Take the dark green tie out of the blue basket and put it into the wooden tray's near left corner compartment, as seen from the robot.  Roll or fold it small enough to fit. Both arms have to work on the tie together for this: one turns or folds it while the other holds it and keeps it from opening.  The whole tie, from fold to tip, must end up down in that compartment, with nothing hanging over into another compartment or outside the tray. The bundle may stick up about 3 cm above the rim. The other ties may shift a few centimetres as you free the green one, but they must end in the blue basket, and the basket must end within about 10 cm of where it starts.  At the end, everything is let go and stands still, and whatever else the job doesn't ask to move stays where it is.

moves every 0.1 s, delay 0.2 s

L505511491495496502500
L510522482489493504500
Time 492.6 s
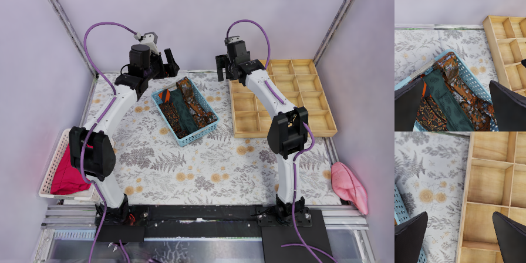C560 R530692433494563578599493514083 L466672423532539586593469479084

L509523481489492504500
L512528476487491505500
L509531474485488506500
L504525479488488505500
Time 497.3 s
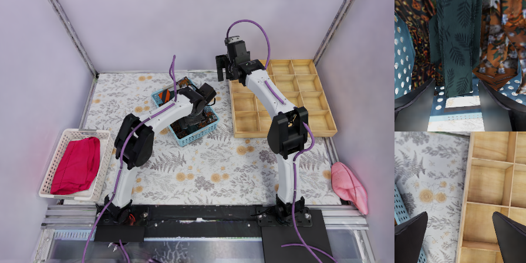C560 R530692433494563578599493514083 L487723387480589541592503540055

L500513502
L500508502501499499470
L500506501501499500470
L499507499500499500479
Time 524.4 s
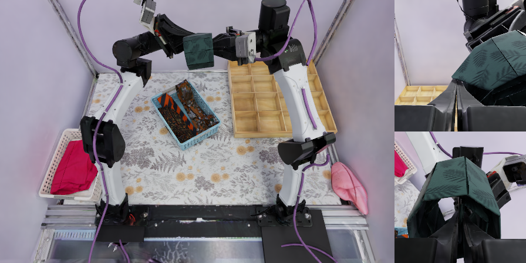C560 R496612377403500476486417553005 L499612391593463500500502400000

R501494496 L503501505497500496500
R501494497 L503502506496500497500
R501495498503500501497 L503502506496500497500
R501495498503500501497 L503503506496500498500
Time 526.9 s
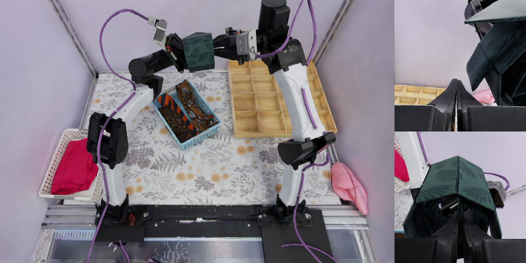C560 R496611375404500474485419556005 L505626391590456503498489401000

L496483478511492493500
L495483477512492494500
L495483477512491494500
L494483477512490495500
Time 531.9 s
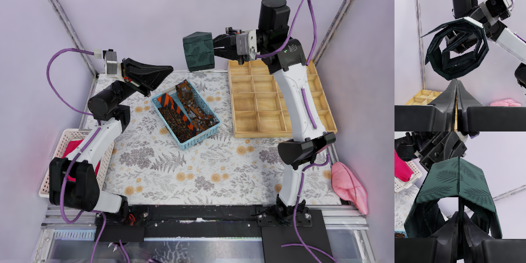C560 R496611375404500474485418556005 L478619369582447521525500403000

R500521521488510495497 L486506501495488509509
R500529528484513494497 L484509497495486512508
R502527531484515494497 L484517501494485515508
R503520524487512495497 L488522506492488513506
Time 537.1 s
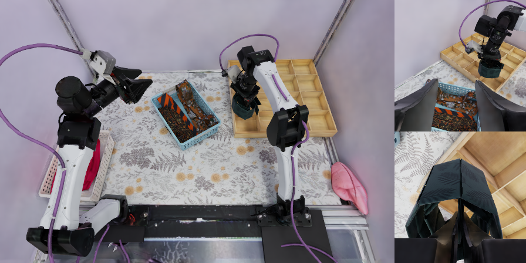C560 R545706401488598514571499571005 L459628371570492571571499430047

R515518489491505493497
R515518489491505493497
R513517491491505495497
R511516492492504496497
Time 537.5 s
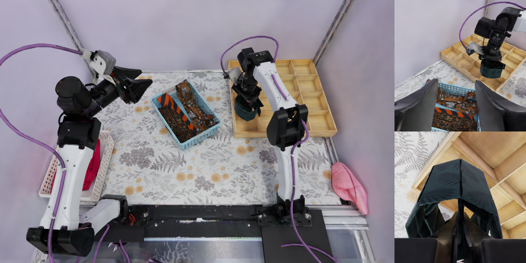C560 R548708400493599511573497569005 L459628371570492571571499430047

R509514493493504497497
R508511494495503497497
R507510494495503498497
R507510494495503498497
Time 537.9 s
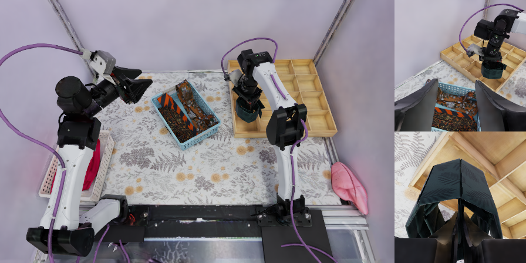C560 R549710399495600509574498568005 L459628371570492571571499430047

R506509495495502498497
R505508496496502498497
R502506497497501499497
R500501498
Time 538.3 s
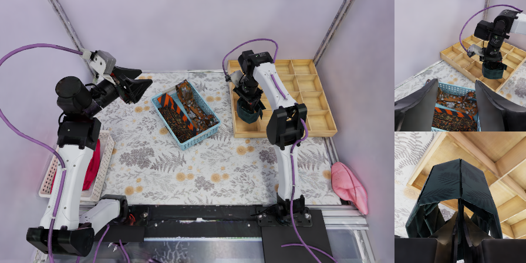C560 R551711398497600506575498566005 L459628371570492571571499430047

hold
hold
R499498500
R499498501
R499498501
R499498500
R499498501
R499498501
R499498500
R499498500
R499498500
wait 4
R500501499
R500504499
R499506499
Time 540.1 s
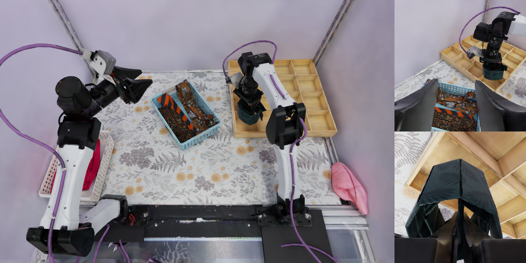C560 R551713398498600504575499566005 L459628371570492571571499430047

R498504502
R497502505504500500497
R497500506505500501497
R496500507505500501497
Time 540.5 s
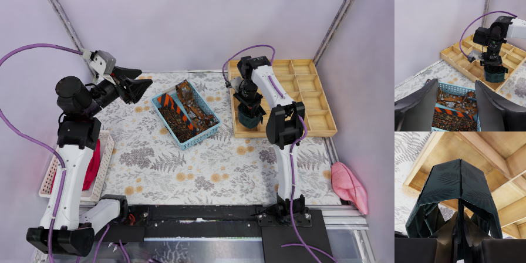C560 R552717395499600499575501566005 L459628371570492571571499430047

R497501505505500501497
R496501506505500501497
R496502506505500501497
R496498507505500501497
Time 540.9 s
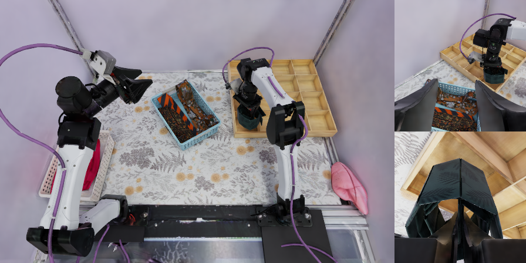C560 R552719395499600499575501566005 L459628371570492571571499430047

R496499507505500501497
R497500507505500501497
R497499506505500501497
R497500508505500501497
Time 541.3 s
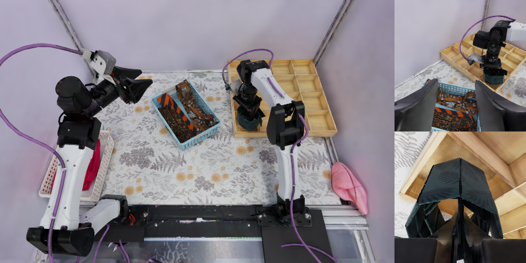C560 R552721395499600499575501566005 L459628371570492571571499430047

R496499510505500501497
R496498511505500501497
R496500511504500501497
R496503512504500501497
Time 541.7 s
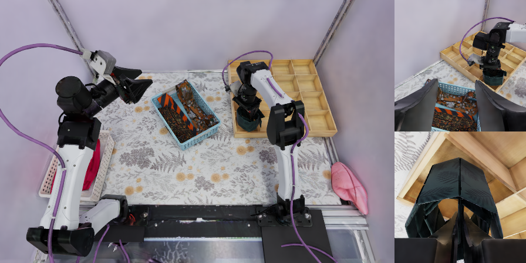C560 R552723395499600500575501566005 L459628371570492571571499430047

R496503512504500501497
R495506512505500501497
R495509511505500502497
R495511509505500502497
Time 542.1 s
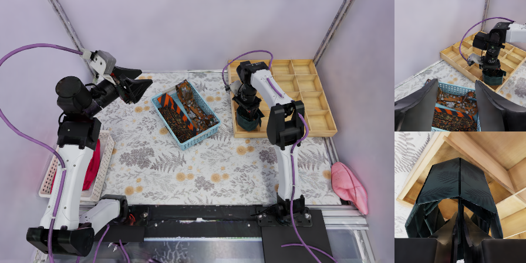C560 R552723396499600501575500566005 L459628371570492571571499430047

R495512506506498504497
R500500500500500500497
R500500500500500500497
R500501503
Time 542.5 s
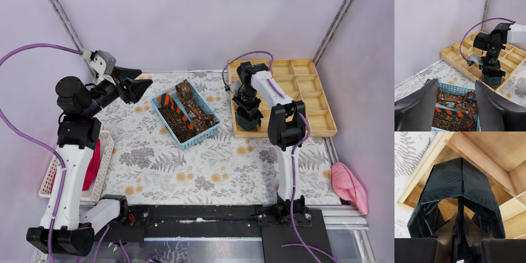C560 R551723396497600503575500566005 L459628371570492571571499430047

R500503503
R500503503
R500503503
R499503503501492499497
R498503503501485499497
R498503503501477499497
R499503502501473499497
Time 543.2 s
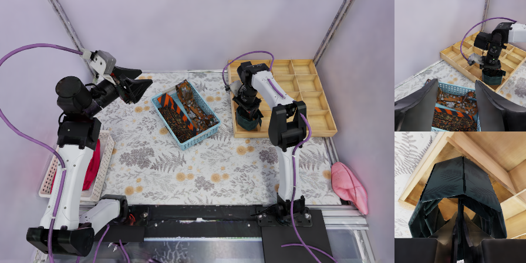C560 R551723396497600504574500567005 L459628371570492571571499430047

R497503502500470499497
R495503501500468500497
R493501503501469501497
R493501502501469501497
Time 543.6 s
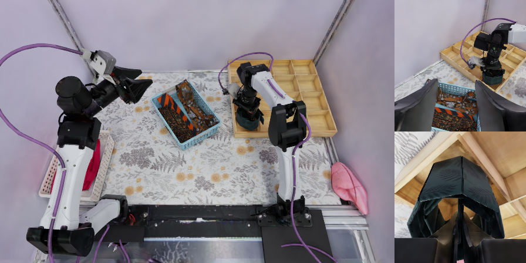C560 R552723396497600503559500581005 L459628371570492571571499430047

R494502501501476502497
R494503501502483503497
R494503501502489505497
R494505500503493506497
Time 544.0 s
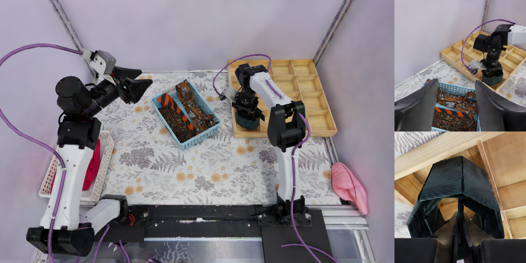C560 R552724397497600502538500593005 L459628371570492571571499430047

R500500500500500500497
R500500500500500500497
hold
hold
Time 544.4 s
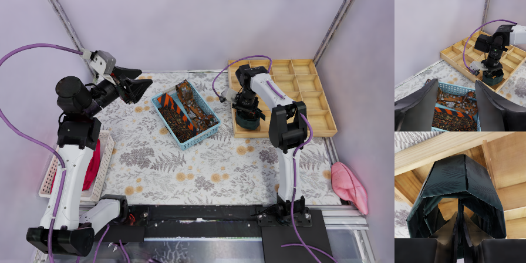C560 R552724397496600503533498594005 L459628371570492571571499430047

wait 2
R497501502
R494500503
R492500504
R490500503
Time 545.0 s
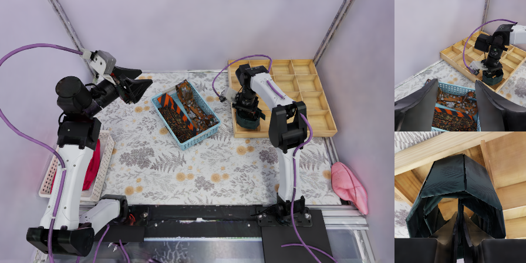C560 R552723397496600503533498594005 L459628371570492571571499430047

R492501501
R492502500
R494503500
R495505500
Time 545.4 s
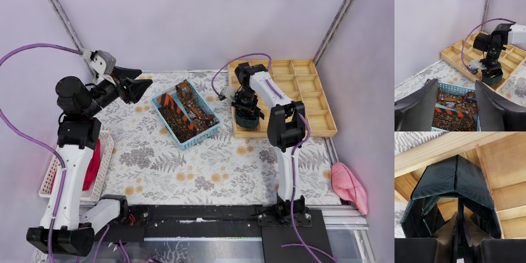C560 R552723398496600503534498594005 L459628371570492571571499430047

R496507501
R496508500
R496510499
R497512498
R497514498
R498514497
R499511497500508502497
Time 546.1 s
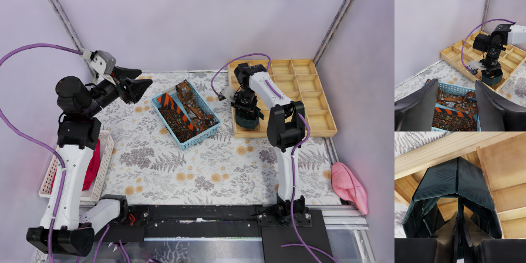C560 R551724398496600503533499594005 L459628371570492571571499430047

R501508496501516503497
R500505496502523504497
R498502497503526505497
R497500498504529505497
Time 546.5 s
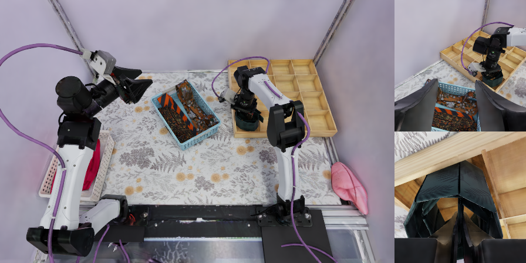C560 R551727397497600501539500592005 L459628371570492571571499430047

R497500498504530505497
R496501498503525505497
R500500500500500500497
R500500500500500500497
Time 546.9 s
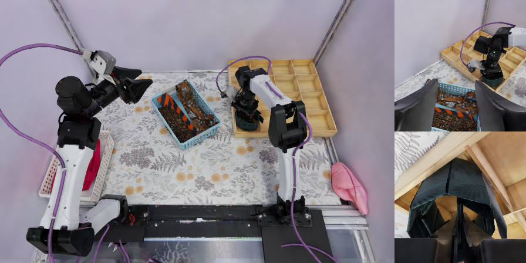C560 R551727396496600505560498580005 L459628371570492571571499430047

hold
hold
hold
hold
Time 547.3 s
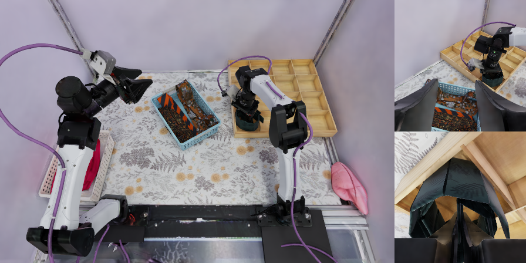C560 R551726396496600506563498578005 L459628371570492571571499430047

hold
R502500501500492501497
R504500501501484502497
R503500501501477502497
R502500500500473502497
R501499499500471502497
R499499498500469502497
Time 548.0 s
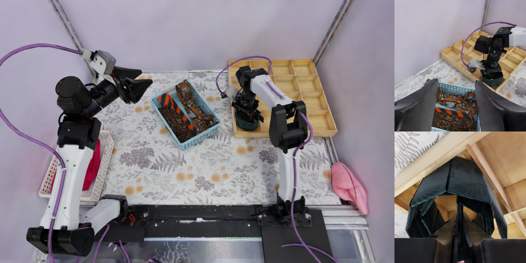C560 R552727397496600505553498585005 L459628371570492571571499430047

R499499495499469502497
R498499492499468502497
R497499492499468502497
R496499493499468502497
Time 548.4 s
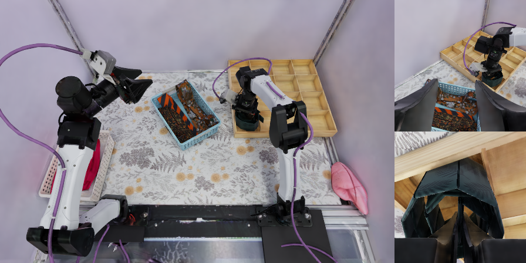C560 R552727397494600504529498596005 L459628371570492571571499430047

R495499496500468502497
R494499497500467502497
R494499497500467502497
R493499498500467502497
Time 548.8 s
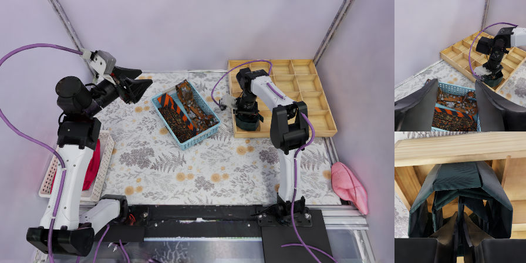C560 R552727397493600501502500600005 L459628371570492571571499430047

R494499498500467502497
R493499497500467502497
R492499495500467502497
R491499493500467502497
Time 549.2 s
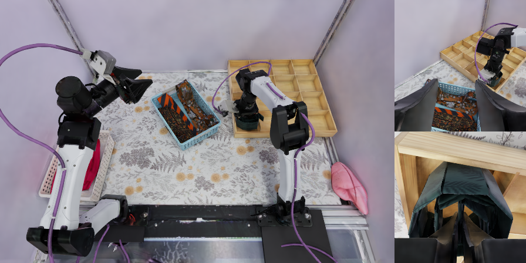C560 R552727397493600498475500597005 L459628371570492571571499430047

R491499492500467502497
R492499492500467502497
R492499494500474502497
R492499495500482502497
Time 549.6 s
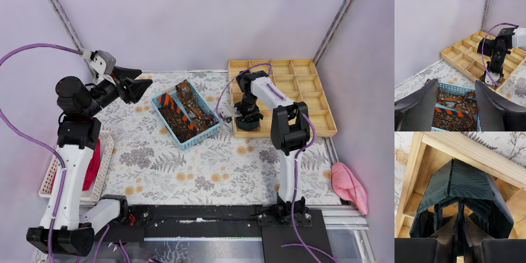C560 R551727397493600495450500586005 L459628371570492571571499430047

R493499496500489502497
R493499496500493502497
R493499496500494502497
R493499496501495502497
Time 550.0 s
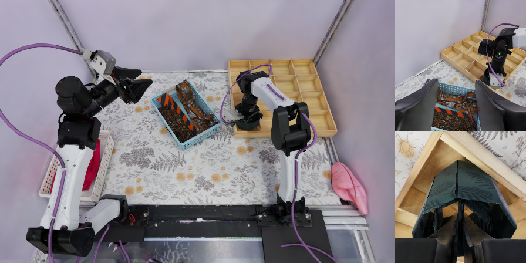C560 R551727397493600494438501578005 L459628371570492571571499430047

R494499496501496502497
R495499497
R496499499
R498498501
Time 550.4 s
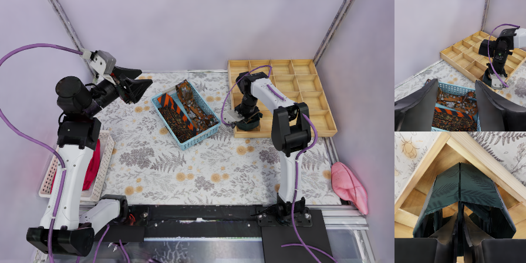C560 R550727396493600494434500575005 L459628371570492571571499430047

R498499500
R498499500
hold
hold
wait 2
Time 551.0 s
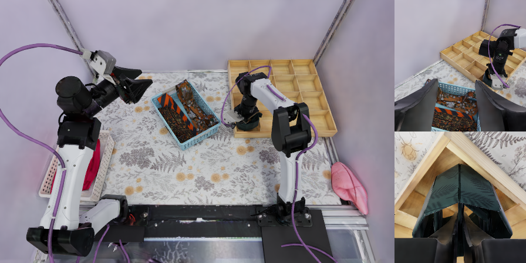C560 R549727396492600494433499575005 L459628371570492571571499430047

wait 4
R501502500499501501497
R501505499498501502497
R501505499
R501508499497501503497
R500511499496500504497
R500511499496500504497
R500513499495500505497
R500516499494500506497
R500518499494500507497
R500500500500500500497
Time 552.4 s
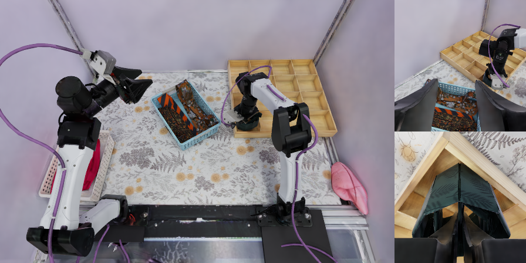C560 R549727396491599494434499575005 L459628371570492571571499430047

R500500500500500500497
hold
R502501500
R502501500500500500514
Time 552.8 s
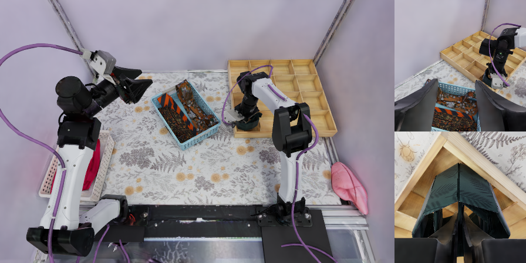C560 R549726396489599494434498575005 L459628371570492571571499430047

R502501500500500500509
R502501500500500500507
R503500500
R503500500
R503500500
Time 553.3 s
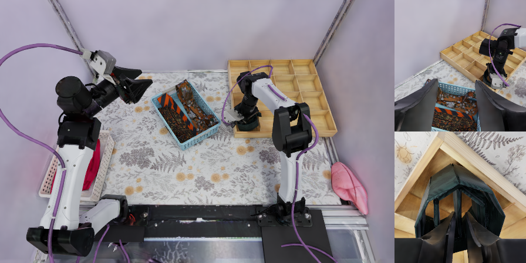C560 R548727396488599495434496575013 L459628371570492571571499430047

R503500500
R502486499
R501473499
R500461499
R499451500
R503457497498505499500
R507467494495509499500
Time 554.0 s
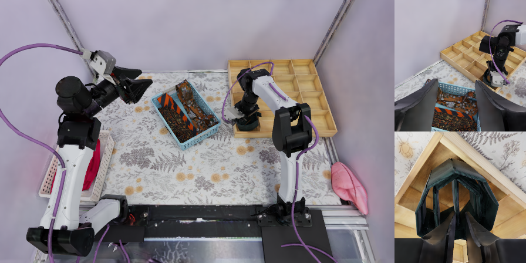C560 R548721397488599495434495575013 L459628371570492571571499430047

R512481492492517499500
R514494493490522500500
R517504494488526501500
R518511496487529501500
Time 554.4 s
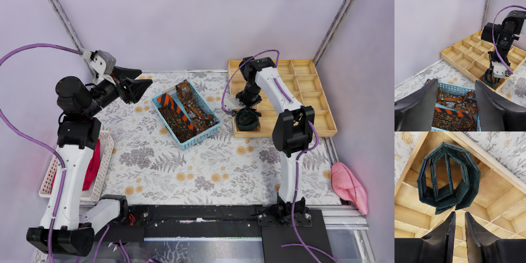C560 R548708398487599499439493579013 L459628371570492571571499430047

R517512498487529502500
R515510498487529502500
R514508498488529503495
R514508498488530503495
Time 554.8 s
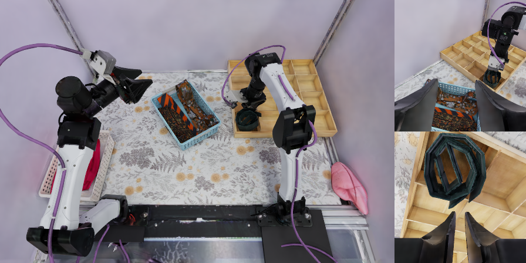C560 R553708399485599496461498592013 L459628371570492571571499430047

R514509497487530503500
R514509498487530503500
R513510498490530504500
R508510498492522503500
